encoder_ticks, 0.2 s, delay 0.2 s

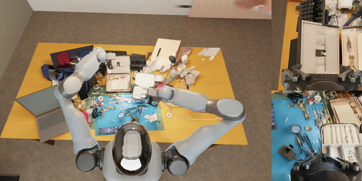R joints -112 -45 71 117 75 -27 -17, 435 -66 203, 22 43 -88, 97 -15 18, 3. L joints 128 67 -71 -55 -56 11 41, 764 191 230, 46 -18 -87, -89 -5 -46, 97. Camera -50 -6 1313, 45 0 -89, 3 -100 1
769,1538,2858,3380,2904,1743,1858,3,3501,2811,1241,1419,1410,2171,2513,97

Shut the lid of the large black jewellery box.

769,1538,2858,3380,2904,1743,1858,0,3568,2868,1234,1572,1406,2133,2560,100
